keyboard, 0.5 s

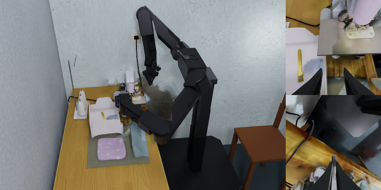R 54 1078 1724, 0 99 -14, 75 -9 -66, 6. L -122 1033 1417, -9 71 70, 99 2 11, 39. Camera 1188, 0 56 83, 100 0 0

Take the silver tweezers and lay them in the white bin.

R> a5 r25 s34 k1 q8 j2 x6 L> d48 r20 w7 k1 e4 l1 z2
